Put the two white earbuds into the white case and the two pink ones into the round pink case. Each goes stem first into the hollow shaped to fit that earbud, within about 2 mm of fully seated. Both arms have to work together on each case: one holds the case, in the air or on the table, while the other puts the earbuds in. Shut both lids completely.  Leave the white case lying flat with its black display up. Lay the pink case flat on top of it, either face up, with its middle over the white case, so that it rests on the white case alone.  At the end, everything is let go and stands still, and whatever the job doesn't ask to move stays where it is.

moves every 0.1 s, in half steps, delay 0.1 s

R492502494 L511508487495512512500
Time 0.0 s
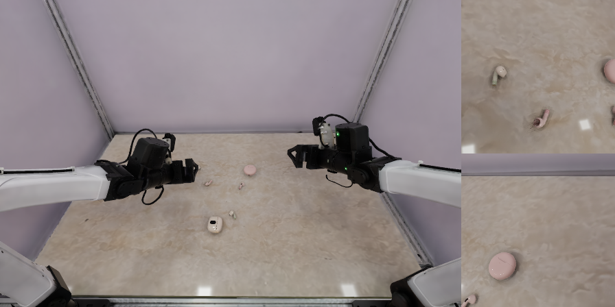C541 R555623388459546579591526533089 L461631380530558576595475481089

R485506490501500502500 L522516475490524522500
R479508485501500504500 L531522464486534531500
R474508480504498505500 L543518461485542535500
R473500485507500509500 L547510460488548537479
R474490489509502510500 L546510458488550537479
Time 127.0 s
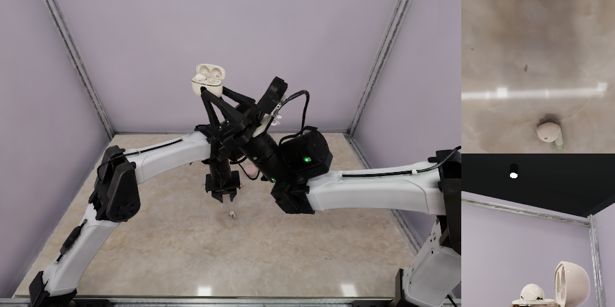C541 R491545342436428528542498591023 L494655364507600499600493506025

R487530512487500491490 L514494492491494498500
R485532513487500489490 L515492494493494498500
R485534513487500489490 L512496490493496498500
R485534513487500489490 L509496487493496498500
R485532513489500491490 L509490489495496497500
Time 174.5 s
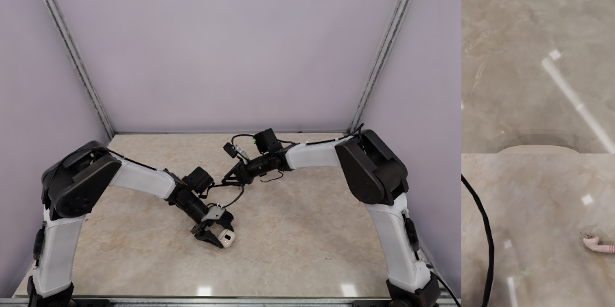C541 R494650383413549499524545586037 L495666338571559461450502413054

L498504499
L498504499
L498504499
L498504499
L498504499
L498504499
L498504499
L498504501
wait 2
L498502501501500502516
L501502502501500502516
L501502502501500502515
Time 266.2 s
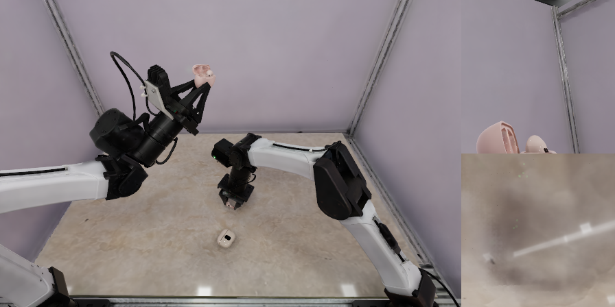C541 R498662365479597492587515452031 L486553366562450560573511433020

R491476484463538510490
R492478486463536510490
R489490491476526511490
R483494499487518512490
R477498507498510513490
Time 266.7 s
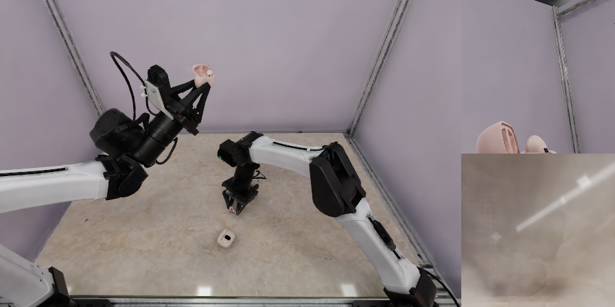C541 R500663361476594475576502435031 L486553366562450560573511433020

R477502508501506512490
R479504512505504511490
R477504515507502510490
R476504517508502512490
R476506517508502512490
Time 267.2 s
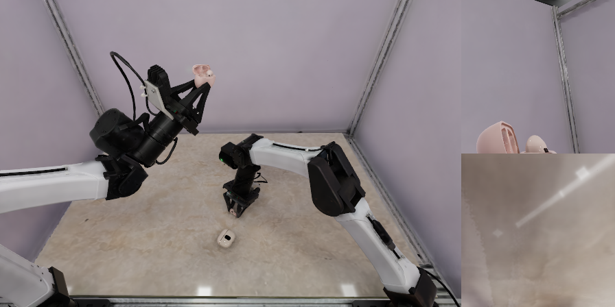C541 R501665360476593473575500433031 L486553366562450560573511433020

R478504517508502512490
R478500517508502512490
R480500516509502510490
R480498516509502510490
R480500516511502509490
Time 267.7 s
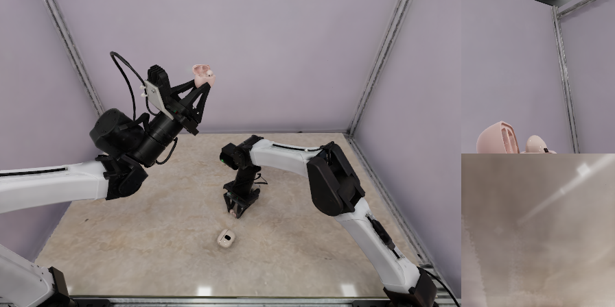C541 R501666360475593472574500433031 L486553366562450560573511433020

R480500516511500509490
R480500516511500509490
R480500516510500507490
R480498516510500507490
R480498516510500507515
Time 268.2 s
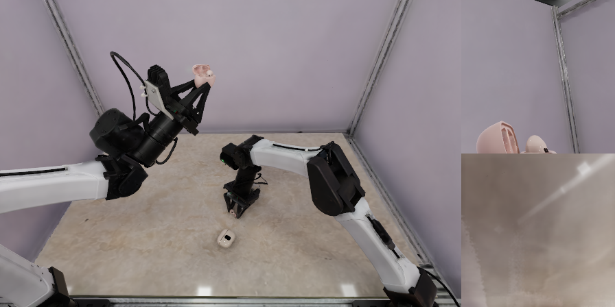C541 R501666360475593472574500433031 L486553366562450560573511433020

R480498516510500507515
R480500516510500507513
R485500513510500506500
R486500510510500506500
R486500510507500504500
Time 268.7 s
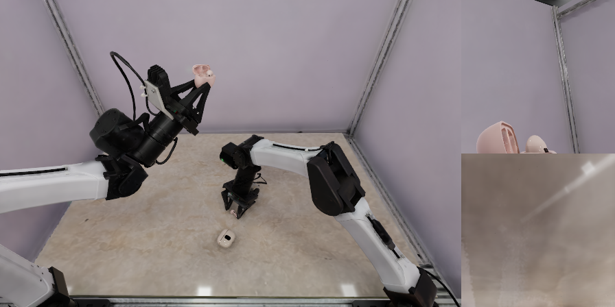C541 R500666361473592473574502432045 L486553366562450560573511433020

R491482507507500504500
R497462505507500504500
R501448504511494503500
R501438504513492502500
R501436504516490504500
R498428509522478504500 L498498501
R495420512530468502500 L496496501499498498490
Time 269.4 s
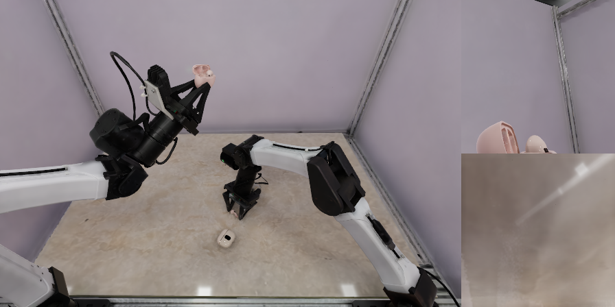C541 R502666360477593471575498434045 L486553366562450560573511433020

R491420513530470504500 L496496501
R489422512532464503500 L496494501
R492432509533458499500 L495492504
R494430514537450498481 L493488504499498496490
R492432517540446495481 L492486502
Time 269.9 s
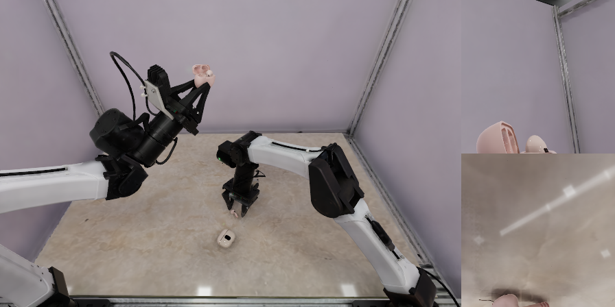C541 R502661360485596478586502449039 L486553366562450560574510433020

R496448516537444492487 L490484503498496494490
R499460517537444490500 L490480503498496494490
R497470520536444488500 L488478503496496495490
R496482522533444484500 L486476502496498495490
R493484521526458488500 L487478499498498494490
